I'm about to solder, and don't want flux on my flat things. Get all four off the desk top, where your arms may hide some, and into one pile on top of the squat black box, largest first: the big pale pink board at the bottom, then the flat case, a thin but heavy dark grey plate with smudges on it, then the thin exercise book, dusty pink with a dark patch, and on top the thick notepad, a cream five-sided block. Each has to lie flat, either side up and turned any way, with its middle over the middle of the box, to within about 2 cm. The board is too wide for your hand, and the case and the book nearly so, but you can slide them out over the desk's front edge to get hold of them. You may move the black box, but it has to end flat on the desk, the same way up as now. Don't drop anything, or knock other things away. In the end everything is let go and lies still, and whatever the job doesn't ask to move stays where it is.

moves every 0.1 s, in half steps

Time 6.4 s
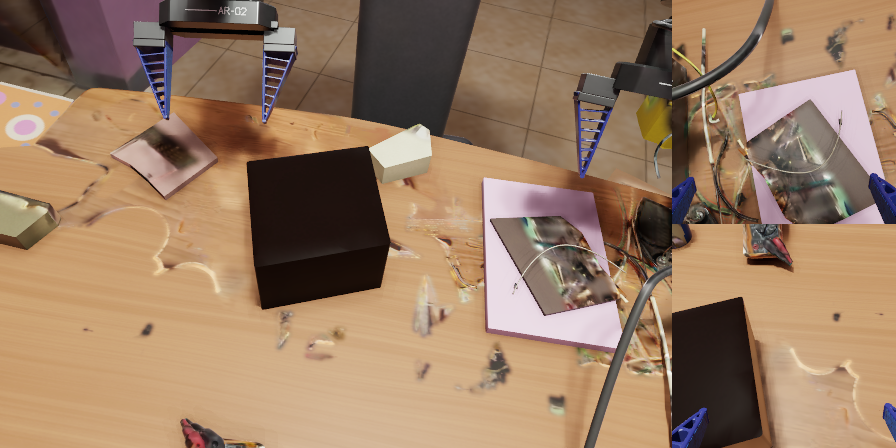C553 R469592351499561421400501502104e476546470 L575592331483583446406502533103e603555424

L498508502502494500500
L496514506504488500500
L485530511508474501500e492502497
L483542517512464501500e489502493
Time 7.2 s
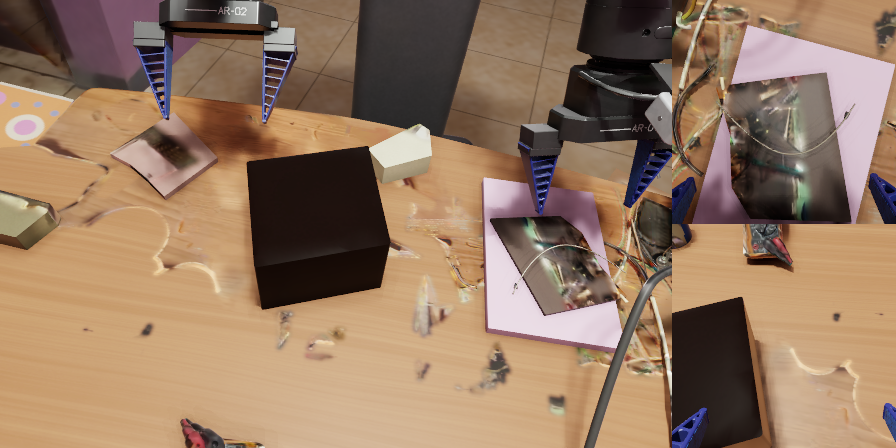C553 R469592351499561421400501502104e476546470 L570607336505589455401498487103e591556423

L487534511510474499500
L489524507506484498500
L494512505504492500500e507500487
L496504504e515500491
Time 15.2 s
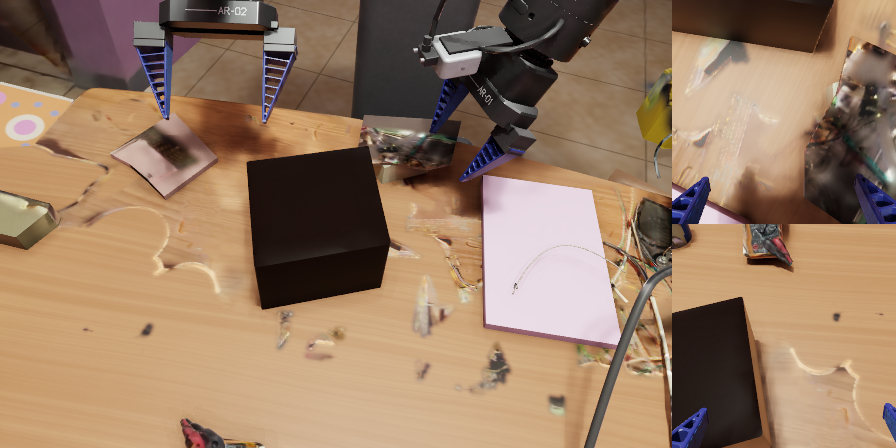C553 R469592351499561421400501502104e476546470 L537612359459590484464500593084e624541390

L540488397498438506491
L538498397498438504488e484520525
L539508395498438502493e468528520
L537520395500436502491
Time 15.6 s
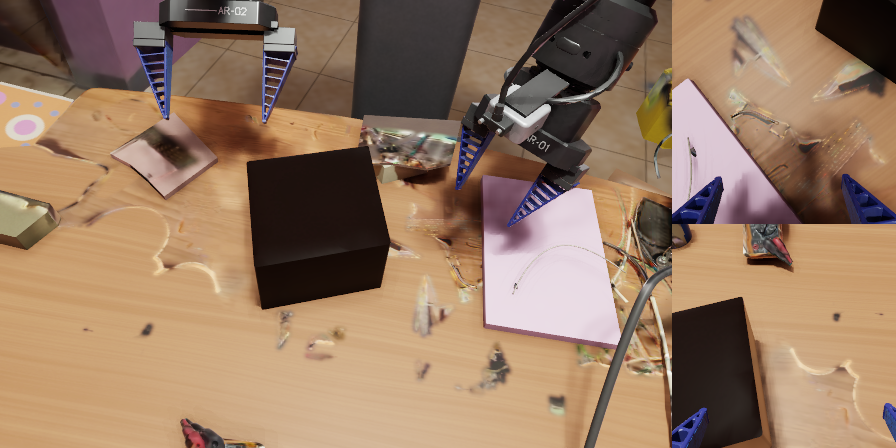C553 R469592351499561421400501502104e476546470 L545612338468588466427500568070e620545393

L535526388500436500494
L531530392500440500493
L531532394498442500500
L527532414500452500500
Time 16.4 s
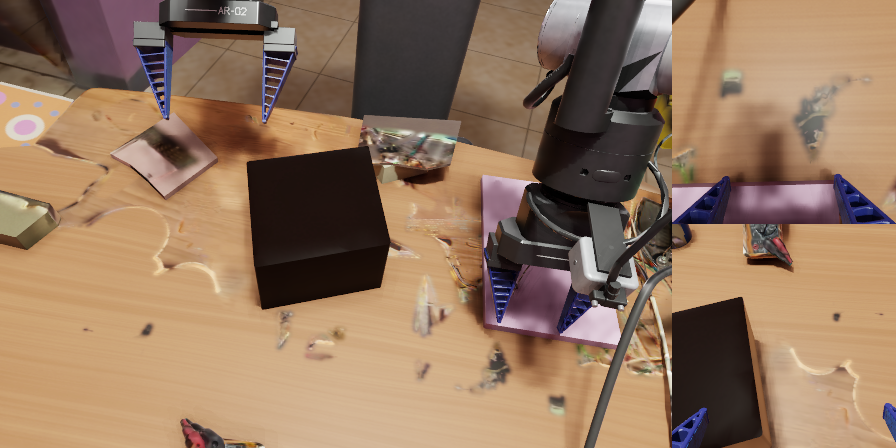C553 R469592351499561421400501502104e476546470 L554622308492588454401500516062e602548386

L500500494
hold
hold
hold
L502506496
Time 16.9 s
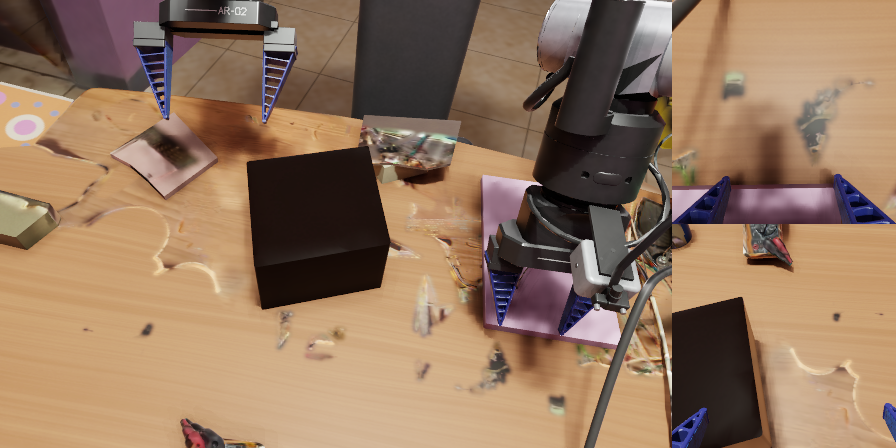C553 R469592351499561421400501502104e476546471 L554622307493588454401500515062e601548385

L504514496
Re468494501 L510528497
Re460494503 L512538495
L516536503
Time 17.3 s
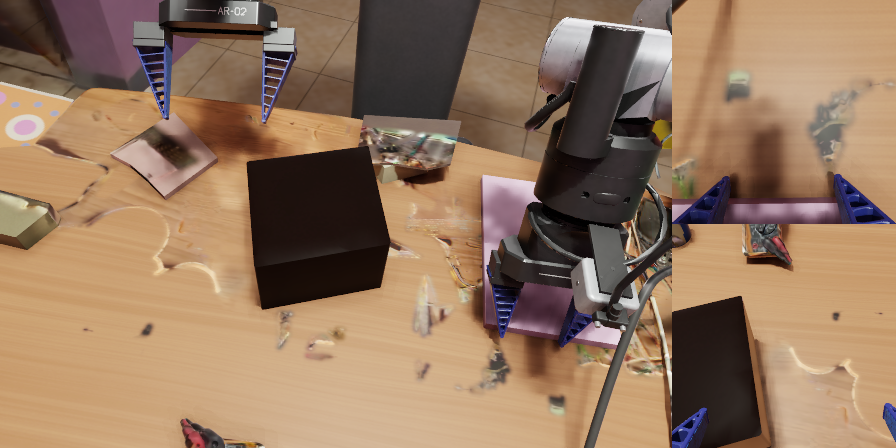C553 R469592351499561421400501501104e472545471 L556628306493588453401499515062e601548386

L511526511
L508516529502502498500
Re466494501 L509508543506502498500
Re464492499 L509502557512500497500
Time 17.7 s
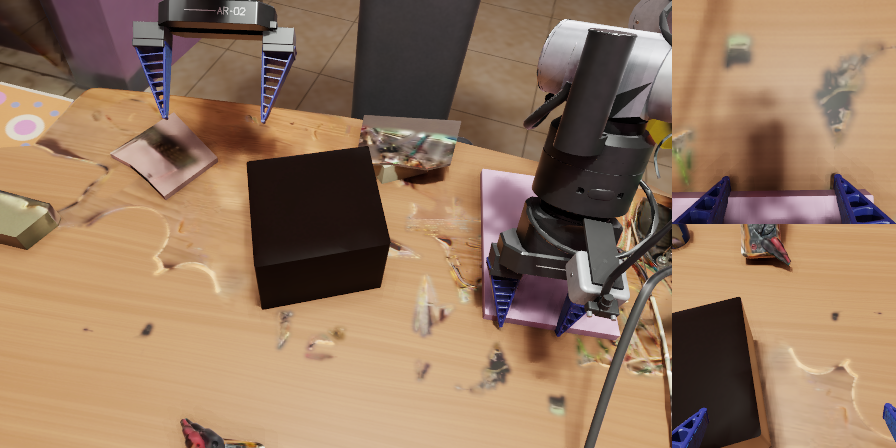C553 R468592351499561421400501502104e470545471 L557630311493589455401500516062e603549388

L513502567516500497500
L508502569518504497500e527498512
L513502565518510497500
L508500547510524497500
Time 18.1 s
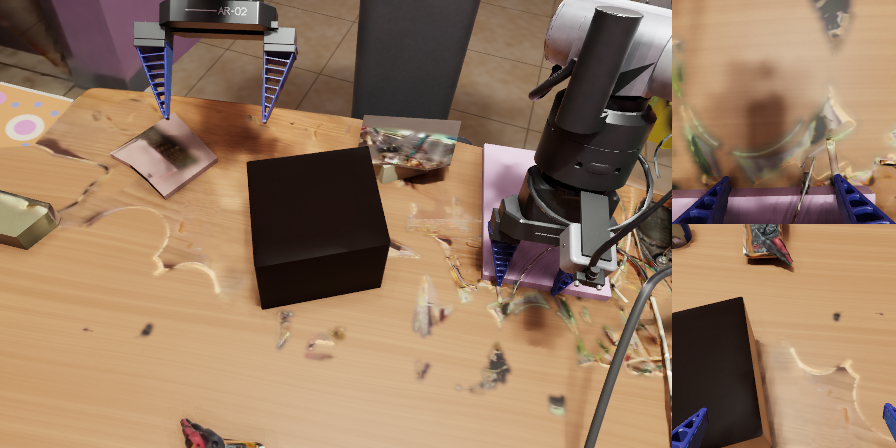C553 R469592351499561421400501502104e468544471 L559631325493594468402500521062e608549391

Re476494498 L507500535506534496500
Re476494498 L506500525504540498500
L507500517500542500500
L507502511500532500500
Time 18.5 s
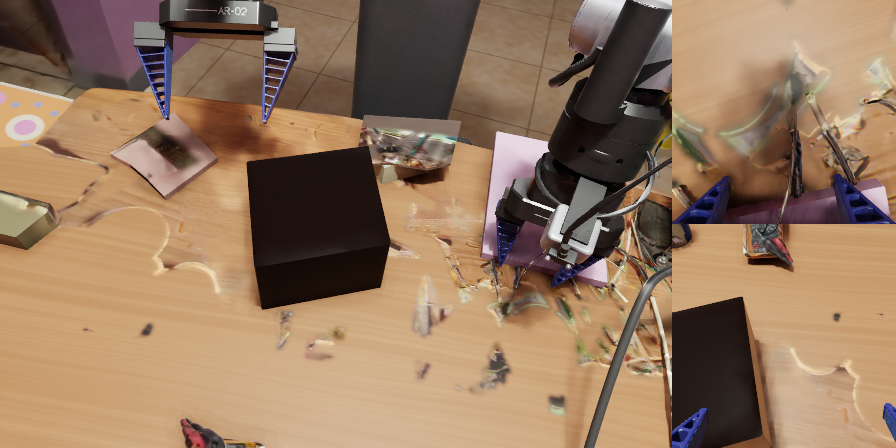C553 R469592351499561421400501501104e466544471 L560630329486595472411500545062e614547390

L505502508500520500500
L502490500500510500500
L500480498
L498454502
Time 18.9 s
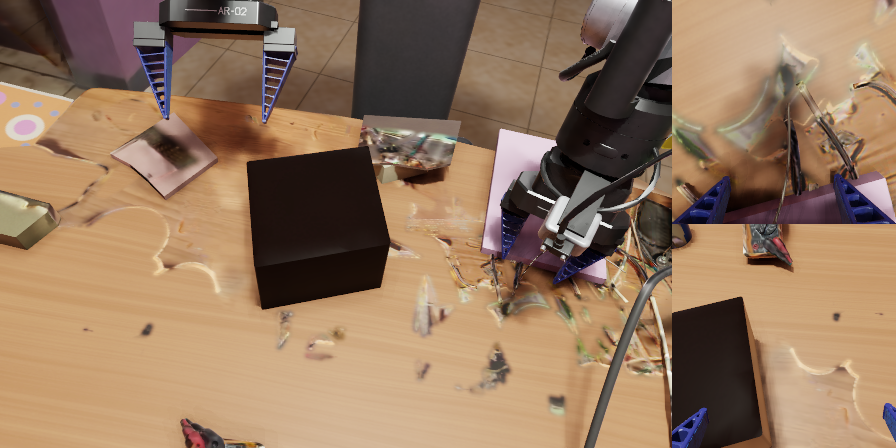C553 R469592351499561421400501502104e465544471 L561629330483595474415500553062e617545389

L498436506496498502500
L505436533487494509500e544500556
L517446564481492514500
Re488496499 L530464601474490520506
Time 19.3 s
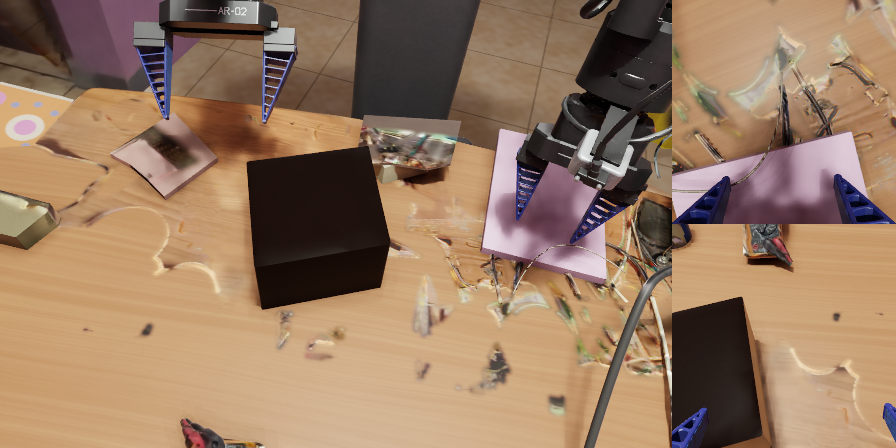C553 R469592351499561421400501502104e465543471 L563616338478590462412500548063e627543404

Re488496499 L531472613468488525506
R510502505502492502500 L536484629472484528507
R517504509506486504500 L536486625473480530500
R535508519509474509500 L535492615483472535506
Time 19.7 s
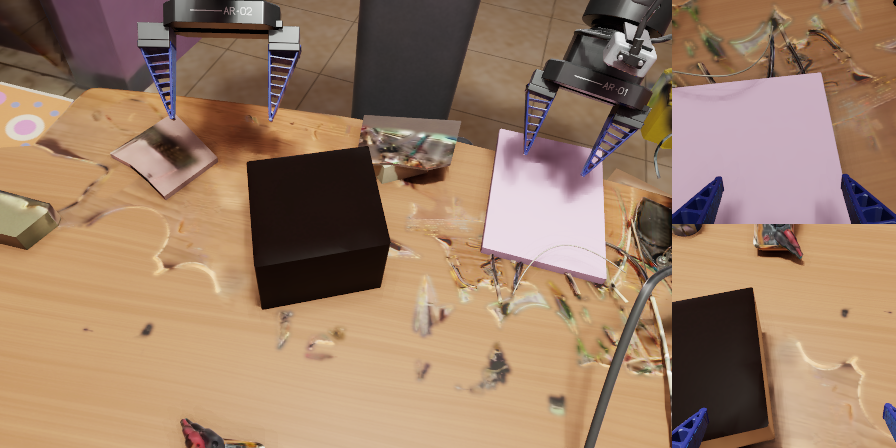C553 R470593352502562422400499497104e461543470 L569611358468574441409493540071e636534439

R550512524513464511500 L533498607493466540500
R562516533517454515500 L535502593499462542500
R569516536519446518500 L535506589504460546500
R573518540519444518500 L533506585504460546505
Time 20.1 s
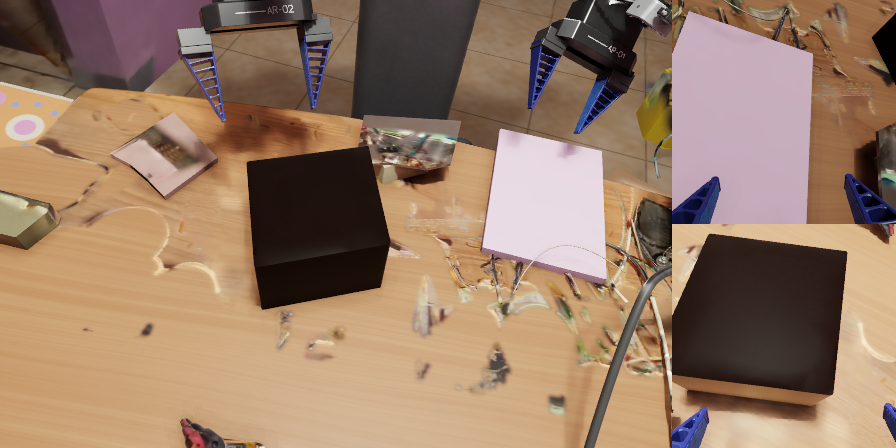C553 R483596359519572433407491464104e449540465 L573610376462560429409462517075e625520467

R571516538519446518500 L535506585504458546505
R571516540521446518500 L532508581504458546505
R569516538519446518500 L530510575506460547500
R567518538518446520500 L526516550508464549500e498508496
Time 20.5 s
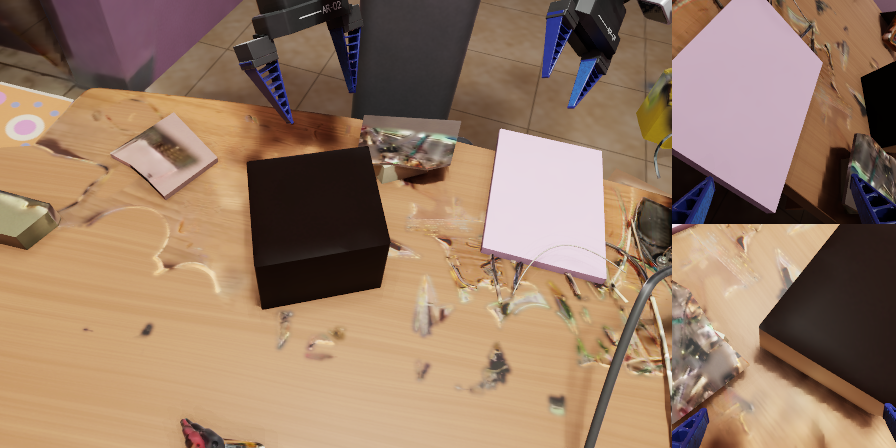C553 R500600368533585458434488426104e442541448 L580610393466548419431429487082e616516474

R567520540520446520500 L520522530508466551500
R569518536519446518500 L514528503508470551500
R567518536518446520500 L513532491512472553500
R557518535519452518500 L508534481508476549500
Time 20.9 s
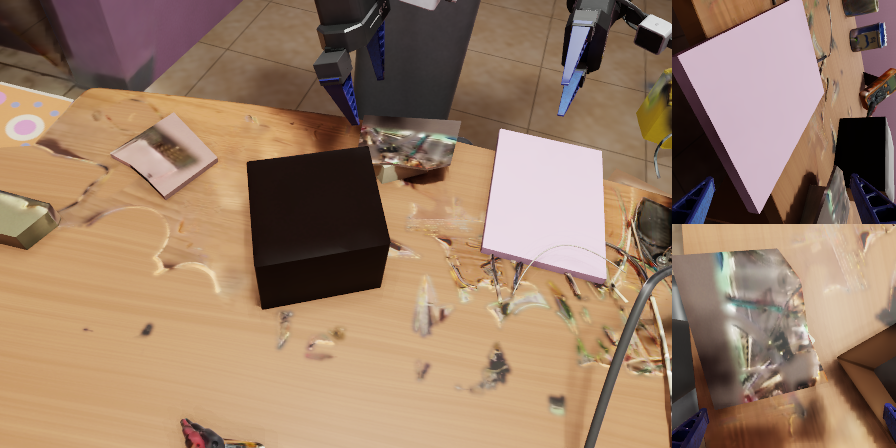C553 R514604376533593484470494405104e446545429 L584615393468540414468410470082e618523469

R550516528515458515500 L503538482505480543500
R531514519511472513500 L497534486504488528500
R519508514507482509500 L497528490501494516500
R504506506504492504500e498492472 L498512496499498508500
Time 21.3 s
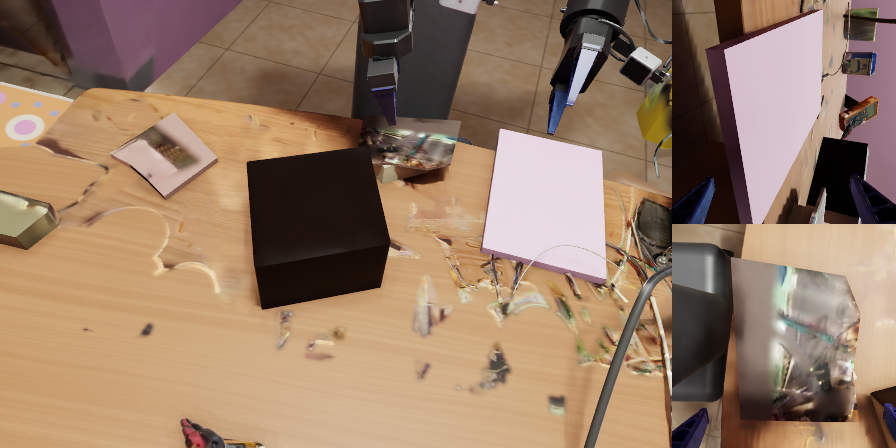C553 R522606380529596497490500401104e452547418 L584621390469536412488407467082e617531463

R498504502e491490483 L498506500
R490504497
R494504500
R492504499
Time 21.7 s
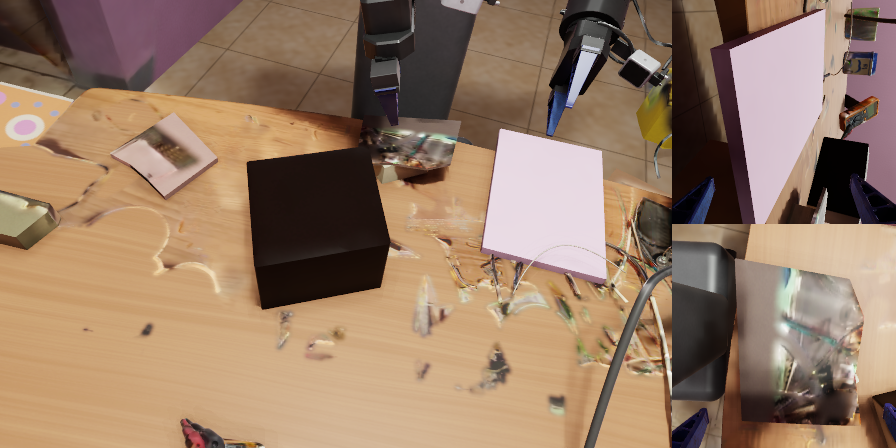C553 R522606380529596497491500400104e452546416 L584622390468536412488407467082e617532462

R494502500
R494502500
hold
hold
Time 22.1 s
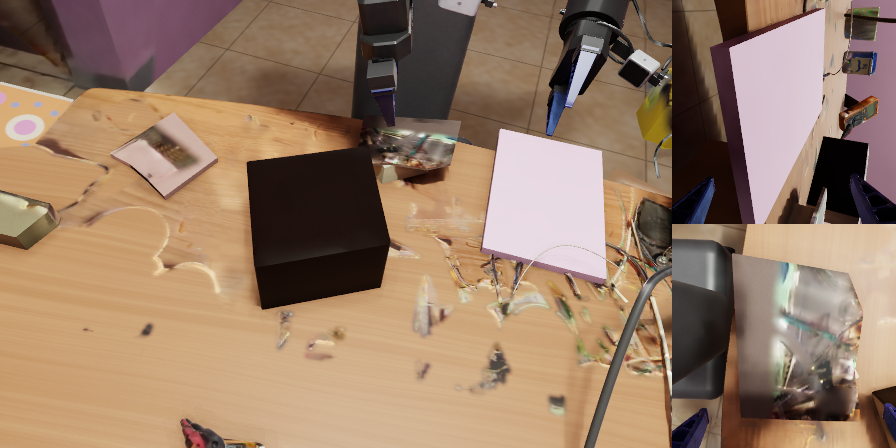C553 R521606380528596497490500401104e451546416 L583622390468536412488407467082e617532462

hold
hold
R506512498
R512524499
R522548500498502500500 L498504494500500500496
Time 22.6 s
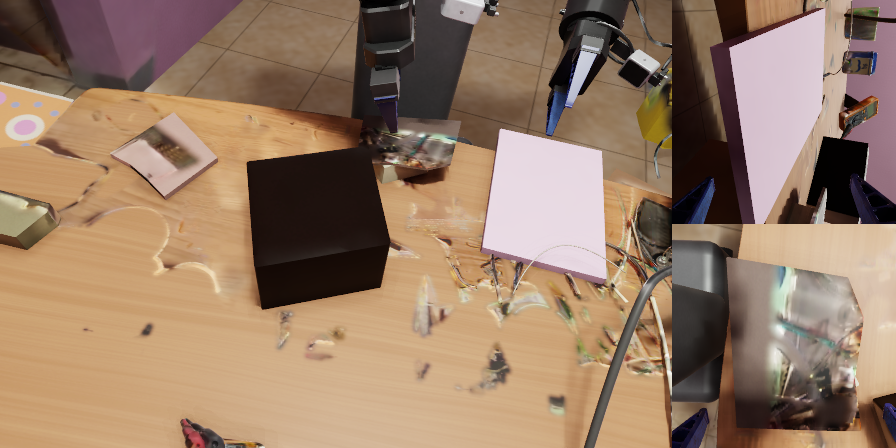C553 R522610379528596496489499401104e453547417 L583622390468536412488407467081e617533462

R530566498496502498500 L499510490
R526564504 L496522480498498500482
R516554503 L494530471498498500484
R508534503 L495530465498500500475
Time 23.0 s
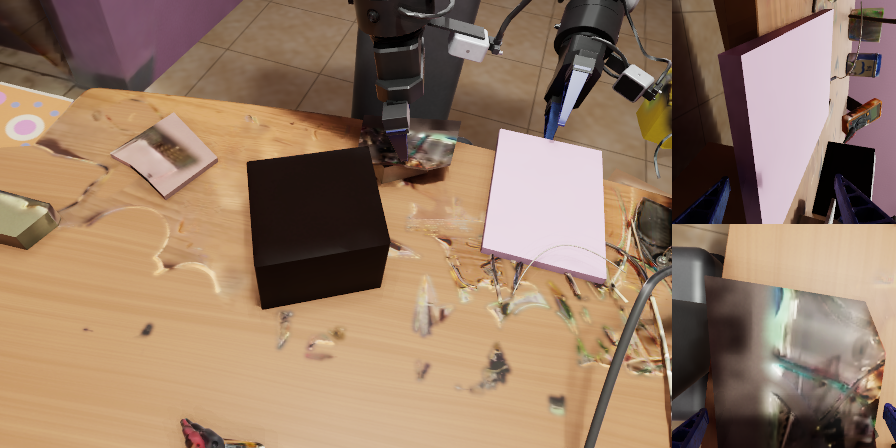C553 R527621379529596494489498401104e456549419 L582626386468535412488406467059e615537458

R502518504 L497530468498500500483
R500510502 L496520478500498500484
R502508502 L497512488500498500492
R502504502500500500460 L500506494500500500460
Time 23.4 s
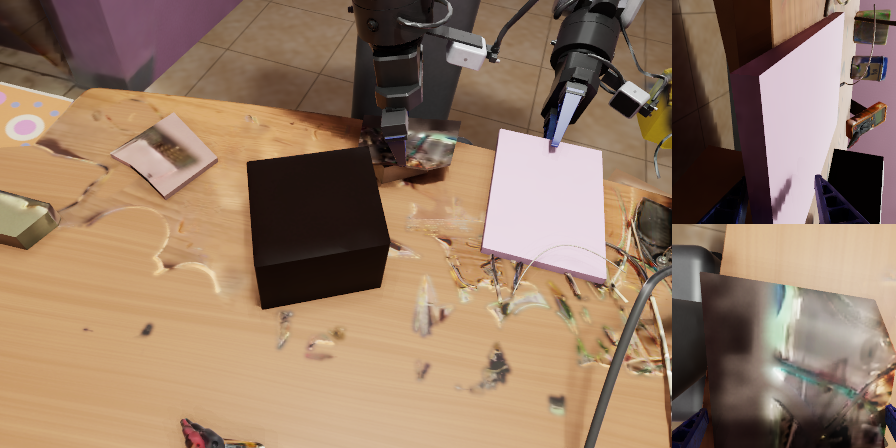C553 R527623379529596495489498401097e457549419 L581630382468534412488406468033e613541454

R502502502500500500460 L500502496500500500460
R500500498498500500460 L500500500500500500475
R502500500500500500460 L502502500500500500480
R500500500500500500460 L502502500500500500480
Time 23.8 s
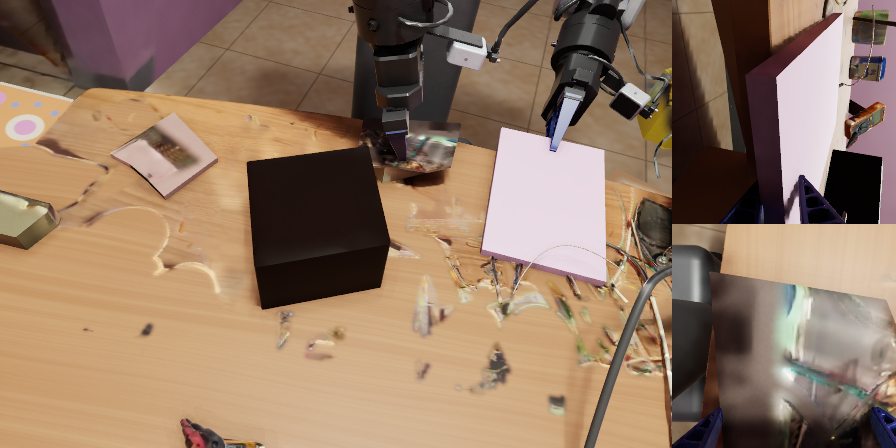C553 R527623379529596494489497401087e457549419 L581630381468534411489406468021e613541454

R500500500500500500460 L500502502500500500480
R500492502 L502496506
R502486502 L501488510496500502490
R500466504 L503474516492500503490
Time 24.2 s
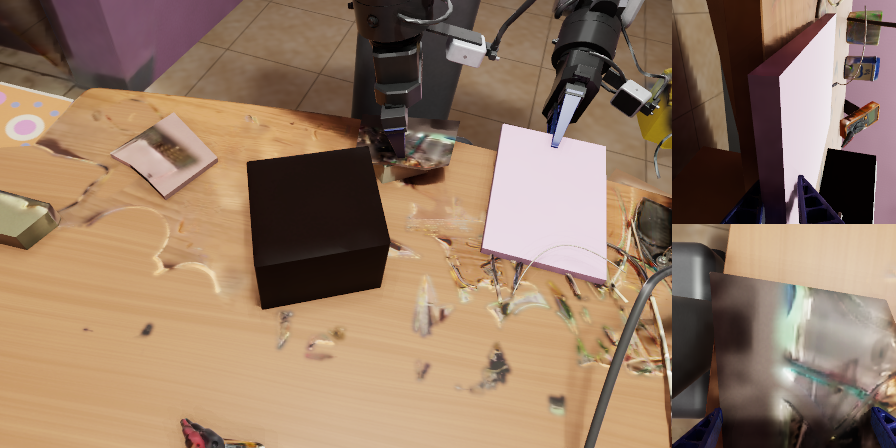C553 R526622380528596495489498401087e456549419 L582628382468531411490405471019e614541454

R498448502500502498490 L500464524488500505481
R484430501500506502490 L498448526483502507483
R474420500500506504490 L496438526479504506485e513488507
R456426498500510502490 L487430515479508508487e522486506
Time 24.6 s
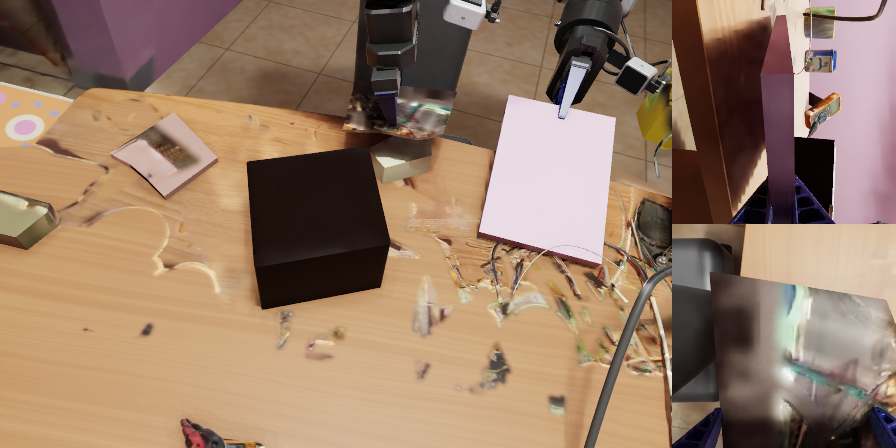C553 R521609382525597496484500401087e453547419 L581617387465519408493402482012e615539456

R438436495500514502490e445468490 L476426504479510508489
R416458495500520502490e425458504 L459424481481514509489
R406472490498520502490 L450432468485518507489
R398482490498524500490 L434446452490522505490
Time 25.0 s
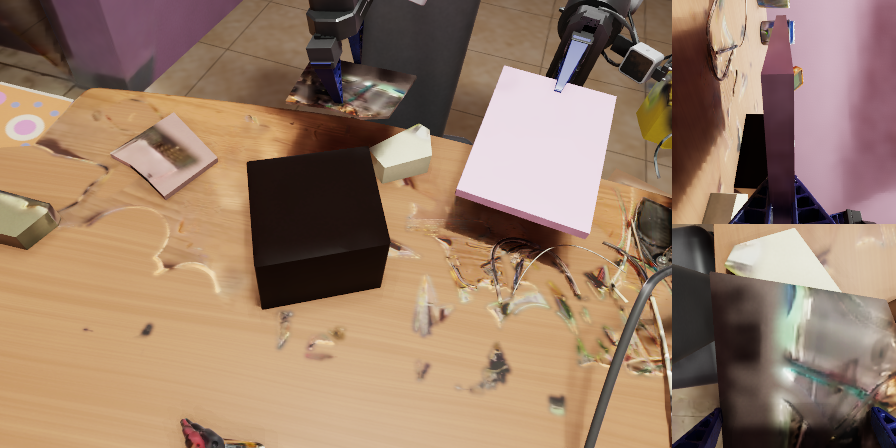C553 R506602382523597494473500404087e441540420 L575605384456509410497400492012e619536457

R396486492498524498490 L422460446492524503490
R393488489498524500490e430436552 L413472439494528504490
R392490491498526500490e438434551 L409480440496528504490
R393490489498526500490 L405484440496528504490
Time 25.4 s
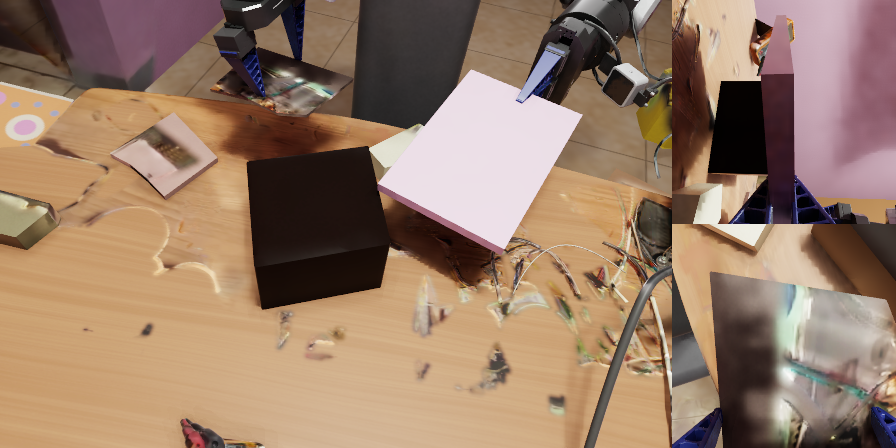C553 R484600381522597490456500410087e426528432 L558602373440507420496400494012e624538450

R390490491500524502490 L402486442496530504490
R398490490498522502490 L404488442496530504490
R410492491498520500490 L404490442496530504490
R438494495500514500490 L402492442496530502490
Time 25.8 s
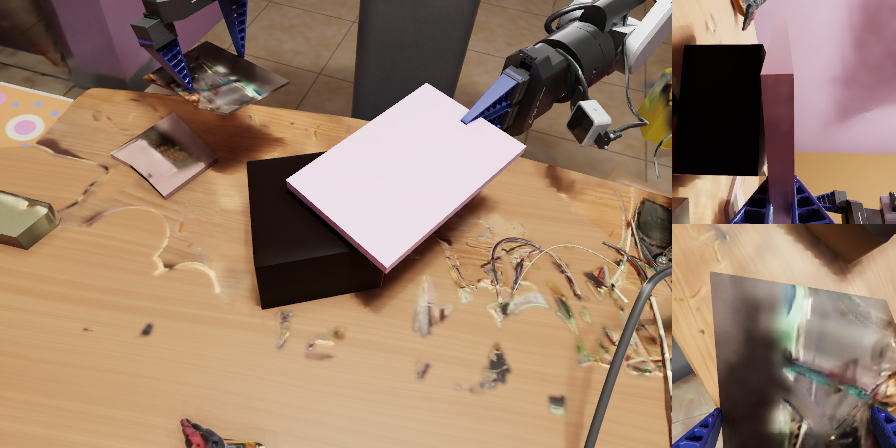C553 R463599380520597486441501419087e419515441 L536601361423505436497400496012e623546432

R456494492500510502490 L404492442496530502490
R482496495 L414490449496528502490
R492498495 L423492456496524502490
R500498496 L444494469498518502490
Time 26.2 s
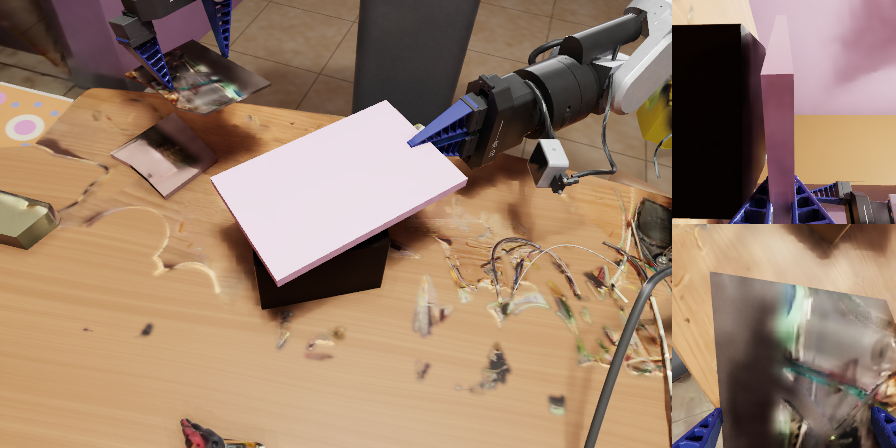C553 R459599380519597486439501421087e418513442 L520601351413504451496400498012e619550414

R500496496 L462494479498512502490
R500496496 L481496490498506502490
R500496496 L490492497
R500498496 L498494502
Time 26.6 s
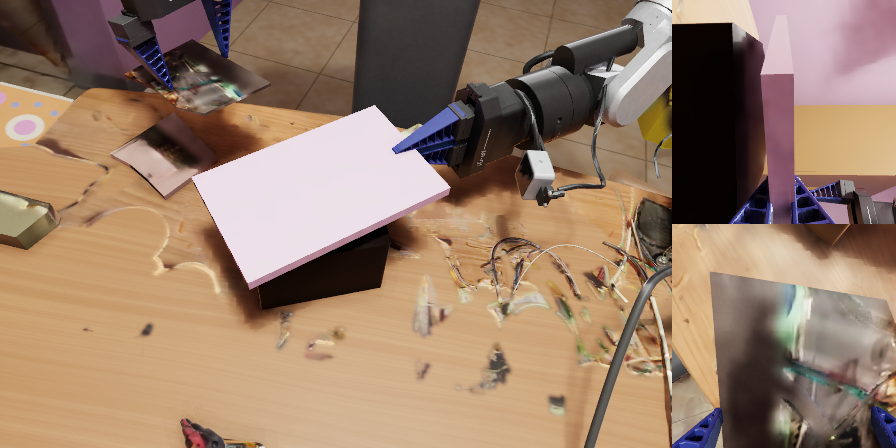C553 R459598379519597486439501421087e418513442 L517601349411504454496400498012e617551409

L498492500
L498492500
L498492500
L498494500
L498496500
hold
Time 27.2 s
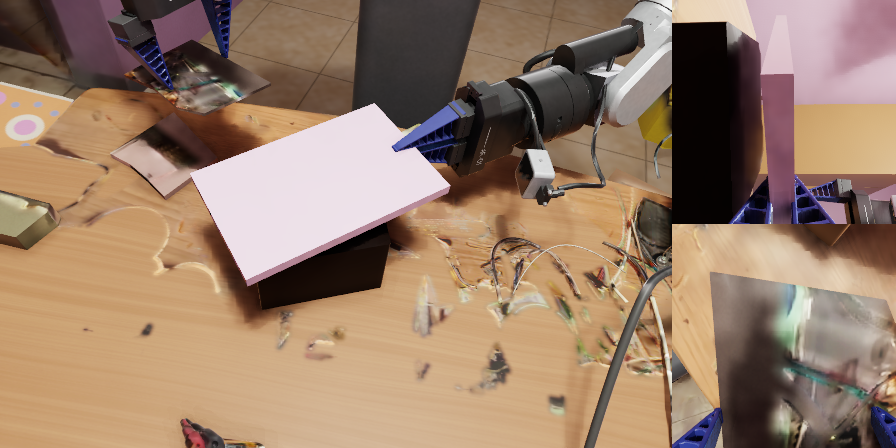C553 R459598379519597486439500421087e418513442 L517600349411503454497400499012e617551409

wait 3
L500504500
L498508500
L498518502
L498522504
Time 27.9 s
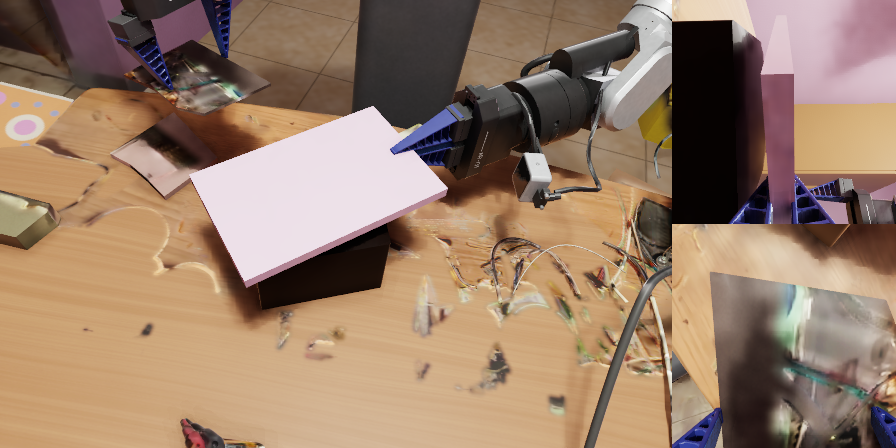C553 R459598379519597486439500421087e418513442 L516601349411503454498400499012e615551408

L498524502
L498522500
L500516500
L500510502
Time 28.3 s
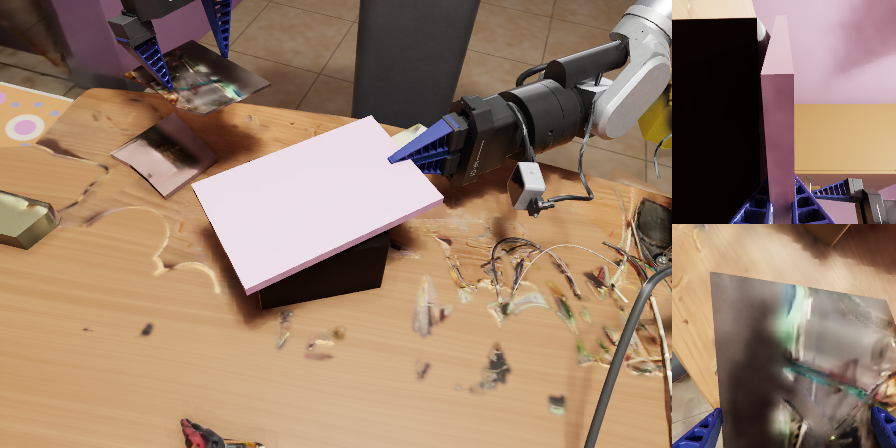C553 R459598379519597486439500421087e418513442 L516605349411503454497400498012e612553407

L500506500500500500514
L500504500
L504508502500500500525
L508512505500500500515
